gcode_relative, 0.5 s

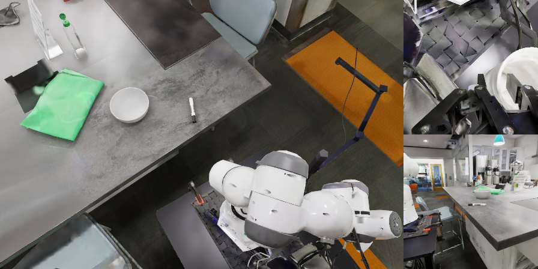R -209 -205 21, 35 25 -90, 73 -68 9, 34. Camera -211 289 1305, 39 -23 -89, -52 -85 -1

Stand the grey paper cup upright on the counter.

G91 G1 X-0.3 Y-0.3 Z-0.1 A-0.3 B-0.1 C0.1 S0.0
